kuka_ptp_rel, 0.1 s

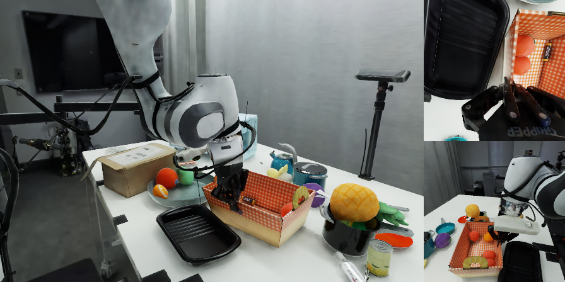R joints 14 11 -5 -144 4 168 86, 515 85 79, 22 5 -98, 96 17 22, 6. Camera 91 -381 421, 59 77 -25, 79 -61 -2

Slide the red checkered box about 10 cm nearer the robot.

PTP_REL {A1 -0.08, A2 0.01, A3 0.06, A4 0.01, A5 0.10, A6 0.00, A7 -0.13}
GRIP(0.0)
